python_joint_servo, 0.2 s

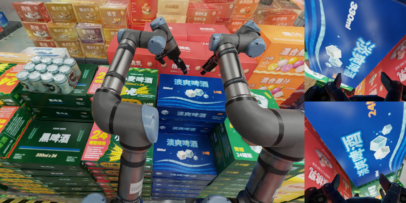R joints -93 -114 -55 -101 123 110, 659 -274 1314, 3 54 -84, -92 35 19, 88. L joints -101 -124 -42 -100 58 -120, 667 -162 1308, -4 -53 -84, 95 25 -20, 87. Camera -88 29 1857, 67 -1 -74, 1 -100 2
right.servo_j([-1.629, -1.997, -0.960, -1.759, 2.141, 1.925])
right.gripper.move(0.088)
left.servo_j([-1.762, -2.162, -0.736, -1.740, 1.005, -2.099])
left.gripper.move(0.087)

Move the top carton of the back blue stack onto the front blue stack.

right.servo_j([-1.647, -2.036, -0.939, -1.728, 2.197, 2.050])
left.servo_j([-1.752, -2.196, -0.717, -1.696, 0.952, -2.235])
